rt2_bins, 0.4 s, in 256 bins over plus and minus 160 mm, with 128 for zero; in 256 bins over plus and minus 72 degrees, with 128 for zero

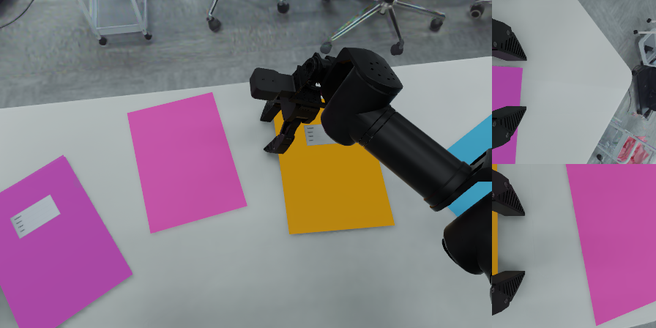R 556 -81 9, 1 38 -93, 100 -2 0, 72. L 442 556 22, 65 16 -74, 48 -84 24, 60. Camera 165 12 770, 39 -4 -92, -11 -99 0

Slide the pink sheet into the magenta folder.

0 123 104 128 128 129 122 87 138 105 128 128 129 121 113
